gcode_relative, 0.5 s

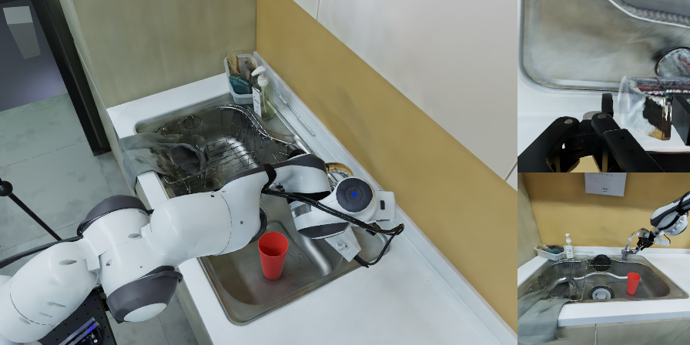R 849 -33 96, 43 28 -86, -23 95 19, 49. Camera 273 -499 1059, 33 57 -75, 87 -49 1

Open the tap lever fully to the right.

G91 G1 X9.8 Y-31.0 Z-9.9 A3.9 B0.1 C3.6 S20.0
